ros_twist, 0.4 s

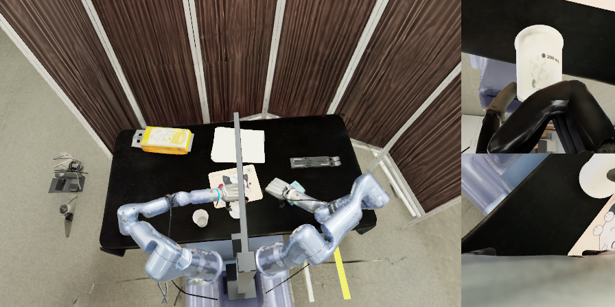R 290 -182 147, -25 24 -94, 69 72 0, 90, tips -22 74 136, -33 149 141, -31 78 86, -48 80 77, -59 83 58. L 273 -12 127, -49 -16 -86, 33 -94 -1, 54, tips 9 91 122, 28 139 142, 27 83 82, 38 88 64, 54 84 56. Camera -151 17 1374, 50 -1 -87, -7 -100 -2

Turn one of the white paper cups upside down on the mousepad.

right_twist: {linear: {x: 0.000, y: 0.000, z: 0.000}, angular: {x: 0.00, y: 0.00, z: 0.00}}
right_gripper: {position: 0.087}
right_thumb: {thumb_x: 0.000, thumb_y: 0.000, thumb_z: 0.000}
right_index: {index_x: 0.000, index_y: 0.000, index_z: 0.000}
right_middle: {middle_x: 0.000, middle_y: 0.000, middle_z: 0.000}
right_ring: {ring_x: 0.000, ring_y: 0.000, ring_z: 0.000}
right_little: {little_x: 0.000, little_y: 0.000, little_z: 0.000}
left_twist: {linear: {x: -0.004, y: -0.005, z: -0.009}, angular: {x: -0.07, y: 0.11, z: 0.01}}
left_gripper: {position: 0.050}
left_thumb: {thumb_x: 0.000, thumb_y: 0.000, thumb_z: 0.000}
left_index: {index_x: 0.000, index_y: 0.000, index_z: 0.000}
left_middle: {middle_x: 0.000, middle_y: 0.000, middle_z: 0.000}
left_ring: {ring_x: 0.000, ring_y: 0.000, ring_z: 0.000}
left_little: {little_x: 0.000, little_y: 0.000, little_z: 0.000}
